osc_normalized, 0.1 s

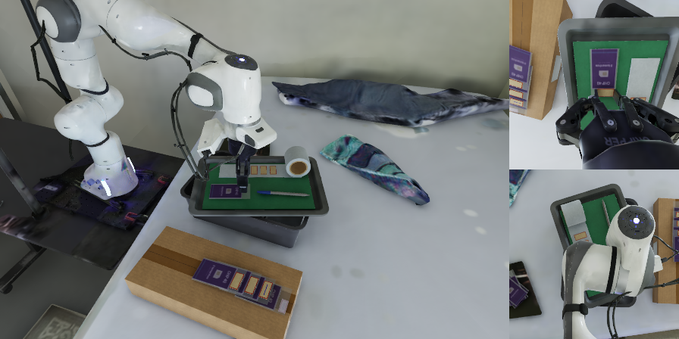R 578 -96 152, -1 -2 -100, -31 95 -2, 39. Camera 805 -671 714, -25 73 -64, 95 32 0

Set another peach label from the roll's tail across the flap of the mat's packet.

[-0.001, 0.000, -0.006, 0.000, 0.000, 0.000, 0.54]
